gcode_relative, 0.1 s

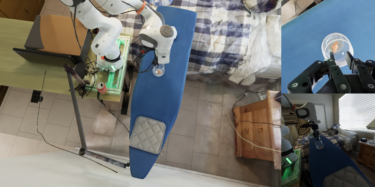R 336 -53 116, 0 0 -100, 54 84 0, 29. Camera 292 -563 1140, -4 27 -96, 99 15 0

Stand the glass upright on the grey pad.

G91 G1 X0.1 Y0.4 Z-0.1
